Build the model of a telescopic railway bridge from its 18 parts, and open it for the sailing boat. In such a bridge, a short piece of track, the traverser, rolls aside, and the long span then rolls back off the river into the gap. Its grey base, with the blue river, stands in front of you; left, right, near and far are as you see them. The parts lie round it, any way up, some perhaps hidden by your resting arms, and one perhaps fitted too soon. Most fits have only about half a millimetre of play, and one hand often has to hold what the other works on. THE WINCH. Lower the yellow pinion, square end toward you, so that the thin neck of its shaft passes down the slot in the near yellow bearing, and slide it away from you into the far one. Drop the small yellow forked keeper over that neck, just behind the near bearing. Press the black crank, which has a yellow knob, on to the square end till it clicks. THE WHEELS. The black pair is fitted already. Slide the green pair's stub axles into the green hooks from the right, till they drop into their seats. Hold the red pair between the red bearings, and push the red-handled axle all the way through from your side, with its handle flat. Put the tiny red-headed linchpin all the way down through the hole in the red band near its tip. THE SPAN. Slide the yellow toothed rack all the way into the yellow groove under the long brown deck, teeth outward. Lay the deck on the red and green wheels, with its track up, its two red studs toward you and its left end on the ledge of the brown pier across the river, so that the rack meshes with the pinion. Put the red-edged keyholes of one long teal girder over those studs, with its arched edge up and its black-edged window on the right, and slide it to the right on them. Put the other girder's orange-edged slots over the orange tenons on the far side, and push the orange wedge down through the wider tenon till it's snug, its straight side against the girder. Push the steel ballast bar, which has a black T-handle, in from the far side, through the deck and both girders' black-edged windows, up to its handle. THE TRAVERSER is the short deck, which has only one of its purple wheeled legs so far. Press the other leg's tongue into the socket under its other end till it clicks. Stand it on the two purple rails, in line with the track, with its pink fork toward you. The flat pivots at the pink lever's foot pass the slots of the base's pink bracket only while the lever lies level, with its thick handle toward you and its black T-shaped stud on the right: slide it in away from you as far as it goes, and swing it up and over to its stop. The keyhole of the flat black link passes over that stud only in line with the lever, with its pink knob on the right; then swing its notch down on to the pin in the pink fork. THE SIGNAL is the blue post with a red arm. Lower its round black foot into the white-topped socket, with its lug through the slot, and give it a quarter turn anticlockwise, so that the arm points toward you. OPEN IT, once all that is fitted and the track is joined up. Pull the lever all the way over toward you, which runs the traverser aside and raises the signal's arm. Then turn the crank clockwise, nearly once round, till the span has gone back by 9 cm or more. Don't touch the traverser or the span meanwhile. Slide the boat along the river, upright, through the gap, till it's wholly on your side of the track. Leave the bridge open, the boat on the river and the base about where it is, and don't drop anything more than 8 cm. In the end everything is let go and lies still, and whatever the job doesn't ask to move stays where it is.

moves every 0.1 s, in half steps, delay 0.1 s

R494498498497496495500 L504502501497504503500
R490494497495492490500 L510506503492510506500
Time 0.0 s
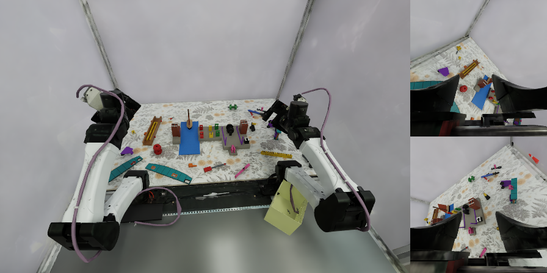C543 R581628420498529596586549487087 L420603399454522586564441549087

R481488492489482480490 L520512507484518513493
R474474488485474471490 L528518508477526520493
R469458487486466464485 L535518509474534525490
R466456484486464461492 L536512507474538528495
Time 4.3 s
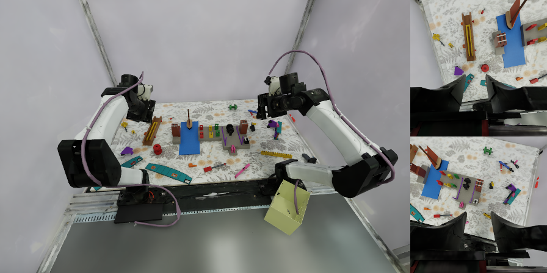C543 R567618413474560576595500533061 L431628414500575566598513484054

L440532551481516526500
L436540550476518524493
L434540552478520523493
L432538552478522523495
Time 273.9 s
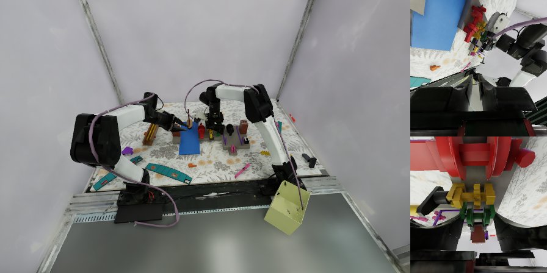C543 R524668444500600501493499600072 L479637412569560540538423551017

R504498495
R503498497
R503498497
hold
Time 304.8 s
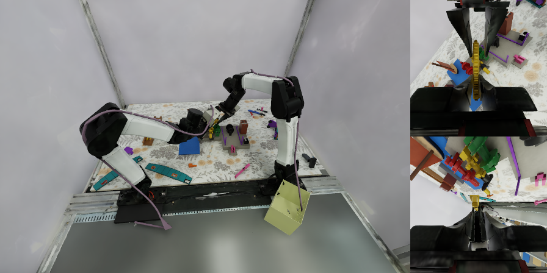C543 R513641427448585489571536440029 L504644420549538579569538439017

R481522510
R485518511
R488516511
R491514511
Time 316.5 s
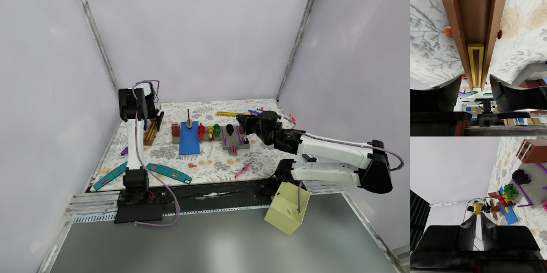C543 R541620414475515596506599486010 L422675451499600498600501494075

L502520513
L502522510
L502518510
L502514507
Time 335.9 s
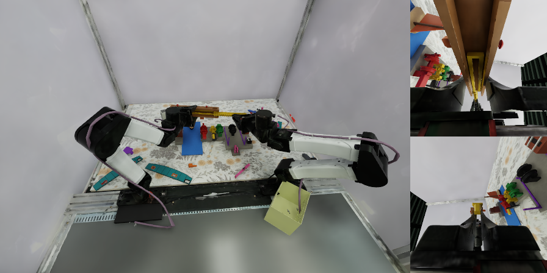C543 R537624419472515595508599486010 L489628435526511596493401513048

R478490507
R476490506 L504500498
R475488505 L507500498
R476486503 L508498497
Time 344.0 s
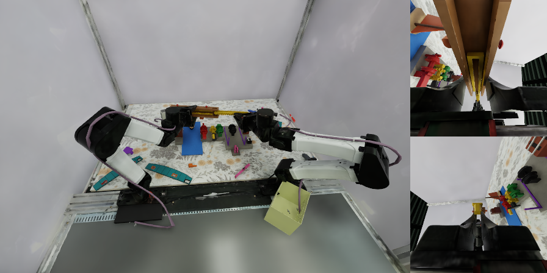C543 R539621418473515595508599487010 L489628435526511596494401513048

R498510506502498504491
R499512504
R502512501
R501510498
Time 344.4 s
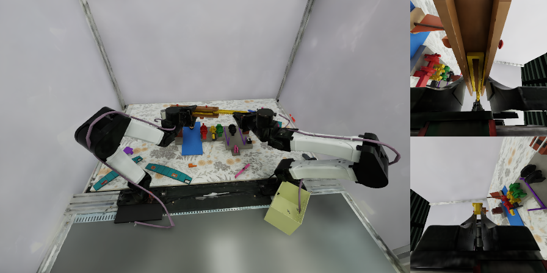C543 R538621419472513595506599488010 L489627435526511596493401513048

R501512498
R503512500
R503512500
R503506500
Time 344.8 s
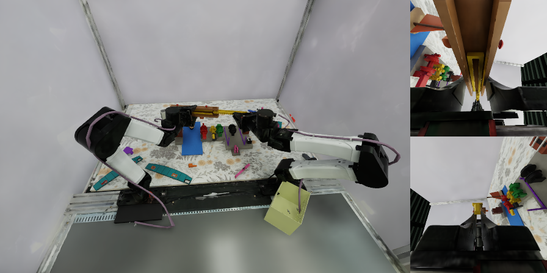C543 R538622419472513595506599488010 L489627435526511596493401513048

R503504500
hold
R499502502
R496500502
R494500500
R496500502
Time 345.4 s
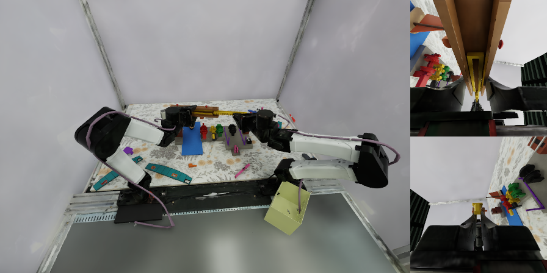C543 R538622419472513595506599488010 L489627435526511596493401513048

hold
hold
hold
R496500502
R493498502
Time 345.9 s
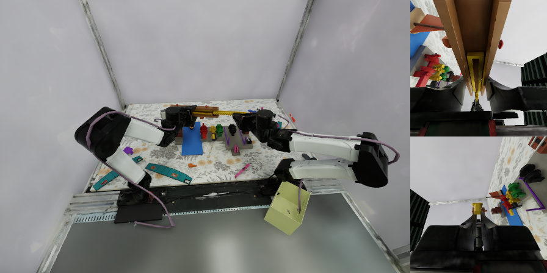C543 R538622419472513595506599488010 L489627435526511596493401513048

R494498500
R497496500
R500492500
R500488500
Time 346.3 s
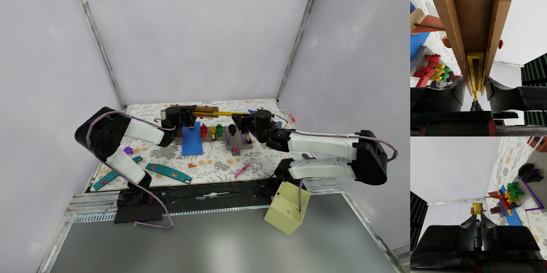C543 R537623420472515595507599487010 L489627435526511596493401513048

R500488500
R500488500
R502488501
R502490501
R502490501
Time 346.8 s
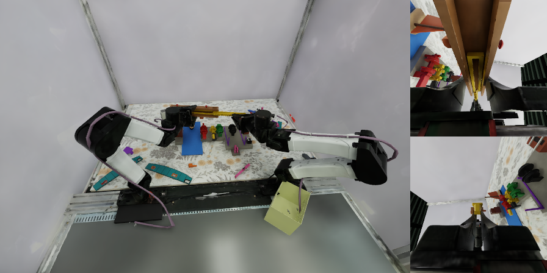C543 R537623419472514595507599487010 L489627435526511596493401513048

R502490501
R502490501
R502490501
R502490501
R502492501
hold
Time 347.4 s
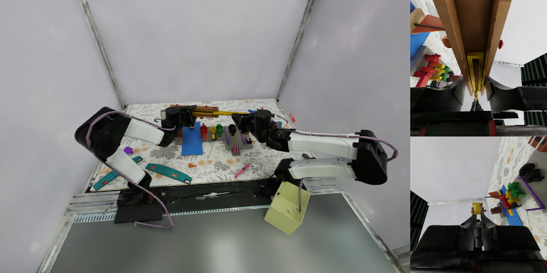C543 R537623420472514595506599488010 L489627435526511596493401513048

hold
R499502502
R496502502
R496502502
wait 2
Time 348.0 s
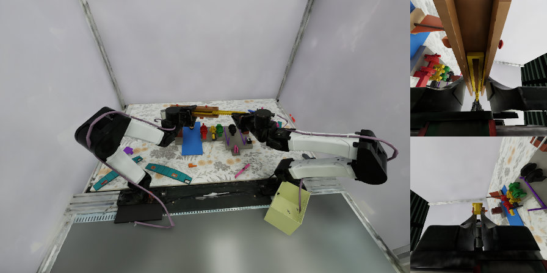C543 R536622420472514595506599488010 L489627435526511596493401513048

hold
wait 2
R496502502
R493502502
R494502500
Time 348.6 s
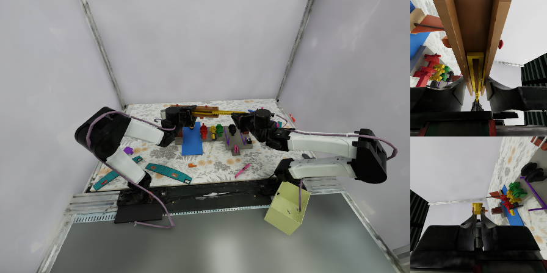C543 R536622420472513595506599488010 L489627435526511596493401513048

hold
hold
hold
hold
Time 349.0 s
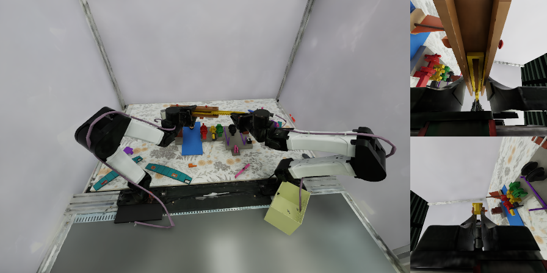C543 R535622420472514595507599488010 L489628435526511596493401513048

R499500502
R496500502
R496500502
R496500502
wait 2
R496500502
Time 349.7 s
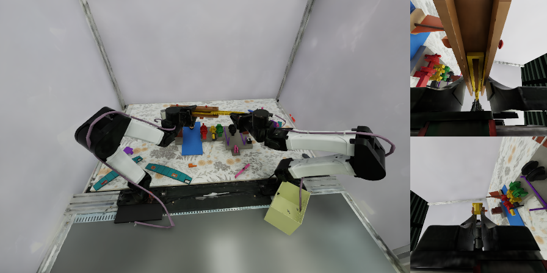C543 R535622420472514595506599488010 L489628435526511596493401513048

R493500502
R495500503
hold
hold
hold
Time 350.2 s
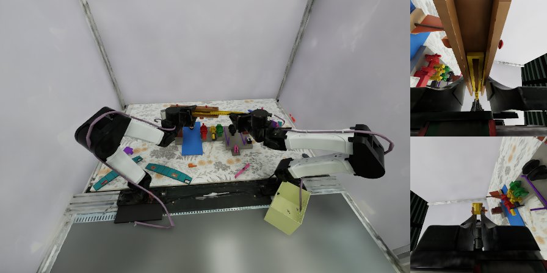C543 R534623420472514595506599488010 L489628435526511596493401513048

hold
R496498502
R489500504
R486500504
R483500504
R483500504
R486498504
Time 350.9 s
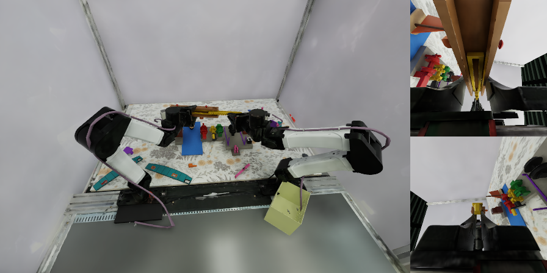C543 R531623421472514595507599488010 L489628435526511596493401513048

R486500504
R486500504
R487504502
R486504504
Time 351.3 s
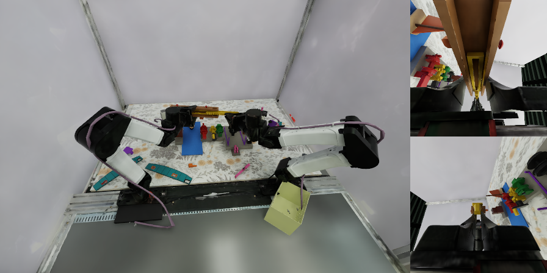C543 R528624422472514595507599487010 L489628435526512596494401514048

R486504504
R488504505
R488504505
R485504503499496502491 L503496500
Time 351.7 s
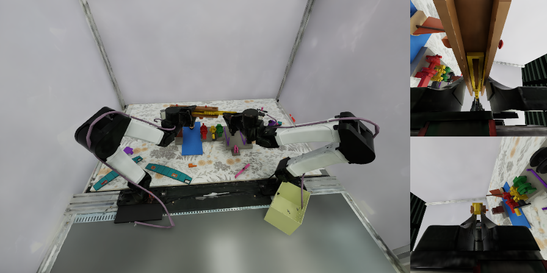C543 R526624423473514595506599487010 L488628436525512596494401513048

R483504501497494500491 L504496498
R479504500496490502491 L507496495
R474504499494486500491 L508496497
R470504498494484500491 L510496495
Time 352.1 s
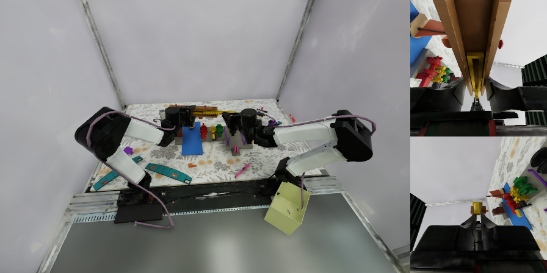C543 R526624424474514595506599487010 L487628436523512597494401513048

R500500500500500500491 L511496493
R500500500 L514496493500506497490
L515496492500508497490
L514496493500508497490
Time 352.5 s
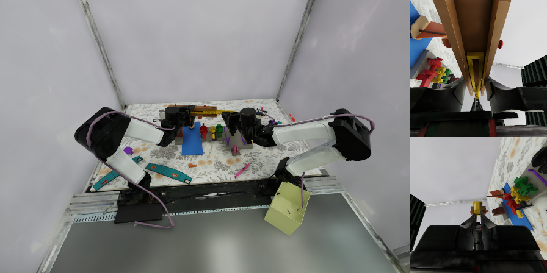C543 R525624424474515595506599486010 L487628436522512597494401513048

R503500497500500500507 L514496493500508497490
R507500495 L514496493500506497490
R509500492 L514496493501506498490
R513500490 L505496497
R512500492 L503498500
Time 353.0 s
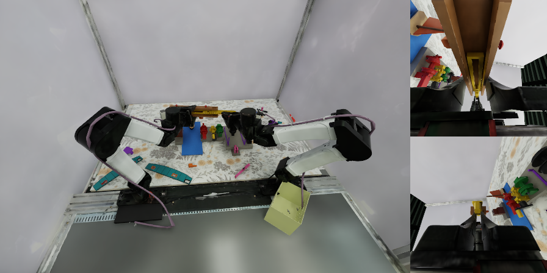C543 R526623424474515595506599487010 L488628435525511596493401513048

R511502493
R510504495
R507506495
R507506495
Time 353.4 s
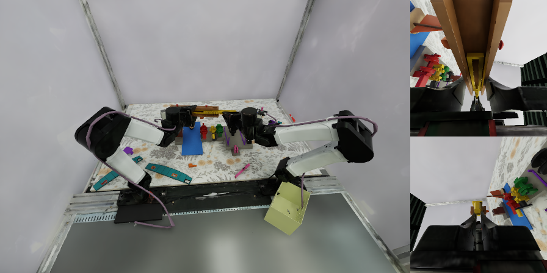C543 R526623423474515595506599487010 L489627435526511596493401513048

R507506495 L496502502
R507506495 L496502502
R505506497 L496502502
R504506498 L495502503
R503506500 L492502503
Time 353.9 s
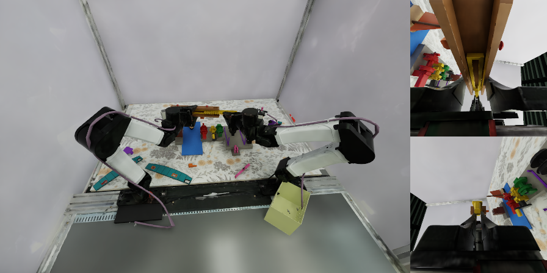C543 R527623423474514595506599487010 L490627435527511596493401513048

R502506501 L490502505
R500504500 L490502505
R500504500 L490502505
R500504500 L490502505
R502504501 L492502503
L492502503
L495502503
L495502503
L496502502
L496502502
L496502502
hold
L496502502
L496500502
hold
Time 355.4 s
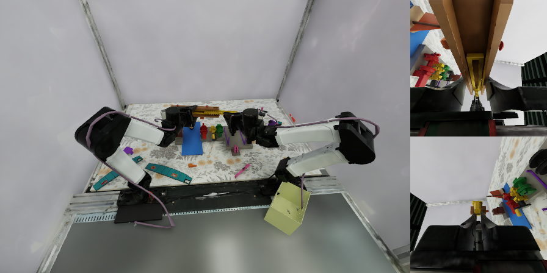C543 R527623423474514595506599487010 L489627435527511596493401513048

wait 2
R490502499
R483502501
R479504503
R476502503
R477498502 L506496500
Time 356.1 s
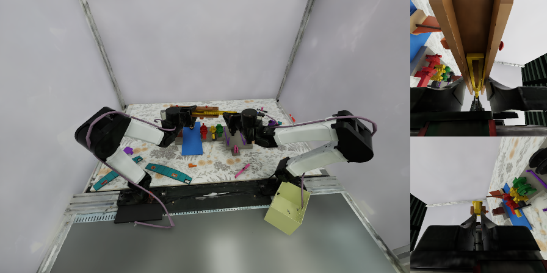C543 R526624424475514596505599486010 L488628435525512596494401513048

R474494499 L507494498
R470494498 L507494498
R470492498500494497500 L508492499500506497490
R471492497500492497500 L510492498500506497490
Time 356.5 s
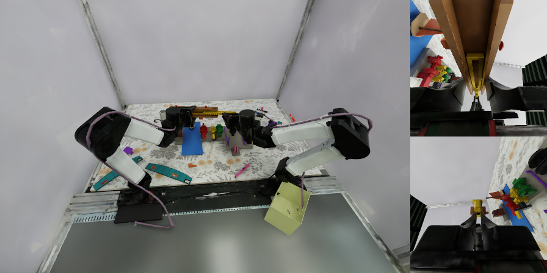C543 R526625424478514596504599487010 L487628435523512597494401514048

R474492493498492499500 L510492498500506497490
R475492495498490499500 L510492498501504496490
R477490496498492499500 L506492500
R477490496498492499500 L504492501
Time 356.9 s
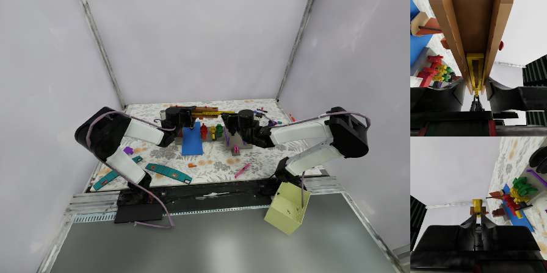C543 R525625424477514596505599486010 L488629435525512596494401514048

R480492496500494500500 L504492501
R485492495500494500500 L504492501
R491494495 L503492500
R494494498 L502492501
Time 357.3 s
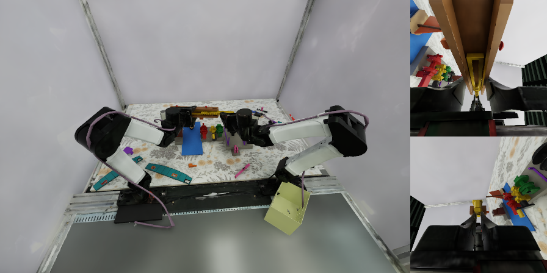C543 R523625424476515596506599486010 L488628435525512596493401514048

R495496496 L502494501
R497496497 L502494501
R497496497 L500494503
R497496497 L499494502
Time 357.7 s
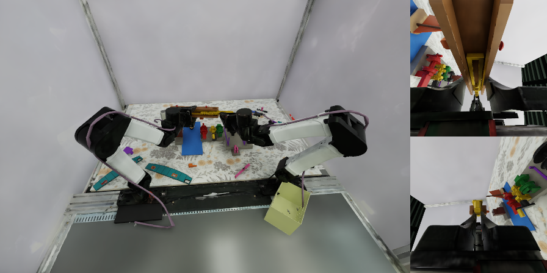C543 R523624424475515596506599486010 L489628435526512596493401514048

R498496499 L499494502
L499496502
L499496502
L499496502
L497498503
hold
L496498502
L496500502
L496498502
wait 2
R494500500
R487502502
R482502506
R478502507
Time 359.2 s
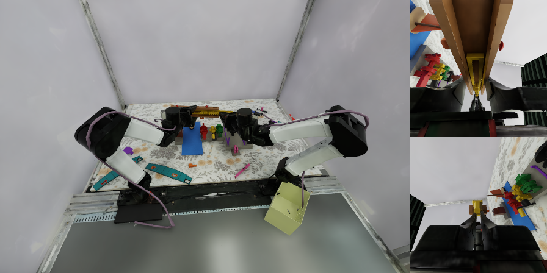C543 R522624424474515595506599486010 L489628435526511596493401514048

R475502508
R479502506
R485502505
R486502507
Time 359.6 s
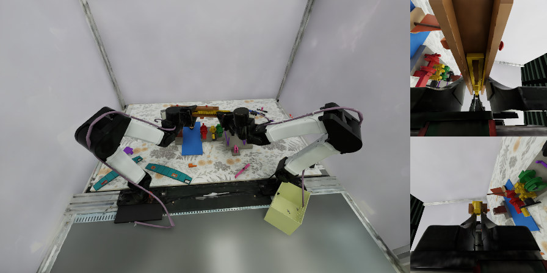C543 R518624425472515595506599486010 L489627435526511596493401513048

R488504508
R489504507
R495504506
R500502506500506500500
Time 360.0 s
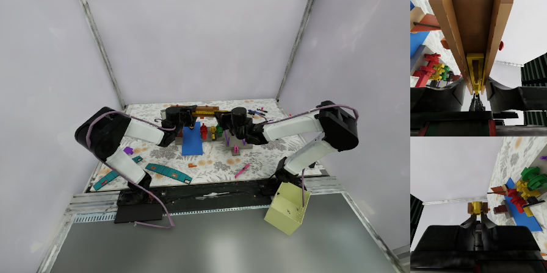C543 R516624425472515595506599486010 L489627435526511596493401513048

R502502504500506500500
R502502504500506500500
R502502504500506500500
R503502505500506500500
R505502504
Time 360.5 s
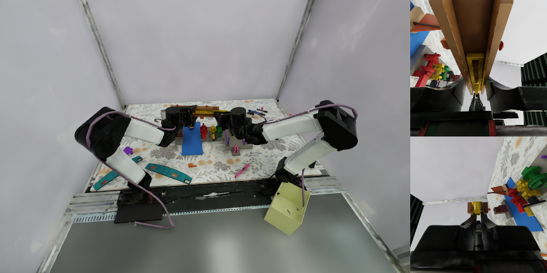C543 R516624425472515595506599487010 L489627435526511596493401513048

R507502504
R506504502
R506502502
R506504502
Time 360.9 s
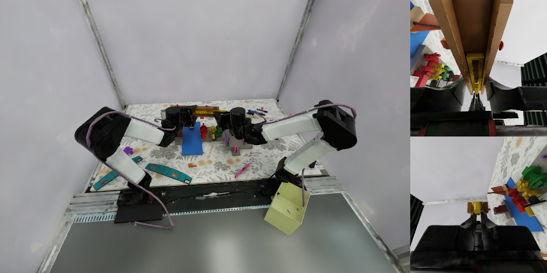C543 R516624425472515595506599487010 L489627435527511596493401513048

R506504502
R506502502
R506502502
R506504502
R505502504
R505502504
R506502502
R506502502
R503504503
R503502503
R503502503
R504502501
R504502501
R504502501
R495502503
R488504505
R479504506
R472500505
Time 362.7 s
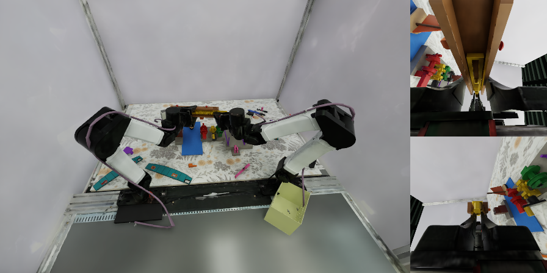C543 R515625426474515595506599486010 L488628435525513596494401515048

R468496504 L504494498
R467494501 L506494500
R472494499 L506494500
R473494501 L504492498
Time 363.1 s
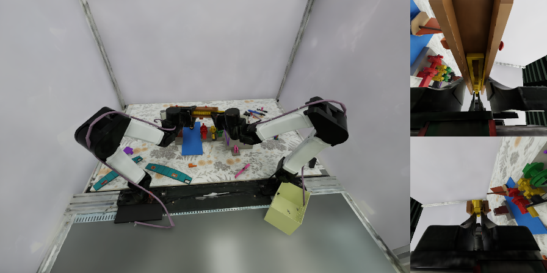C543 R512626427475515596505599486010 L488629435524513596494401514048

R472494499 L504494498
R470496501 L506494500
R474496499 L507494498
R481496497 L507496498
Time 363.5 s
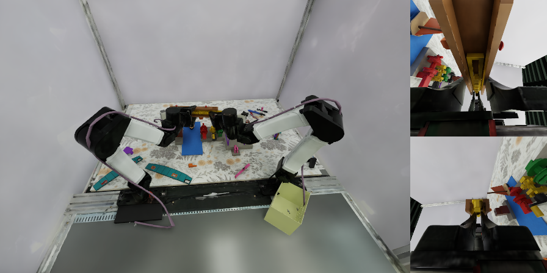C543 R510626427476515596505599486010 L488628435524512596494401514048

R484496497 L504496498
R485496495501494498500 L504496498
R485496495501494498500 L504496498
R485496495501494498500 L504496498
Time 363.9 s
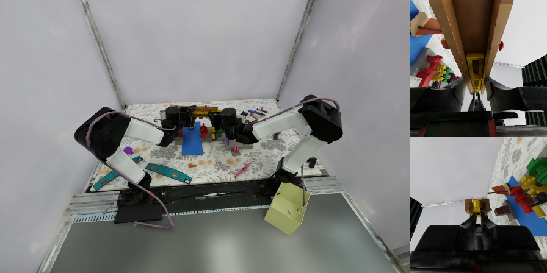C543 R509626427476515596505599486010 L488628435524512596494401514048

R485498495501494498500 L504498498
R487498497501494498500 L505498497
R488500495500494500500 L505500497
R491502495 L504500498
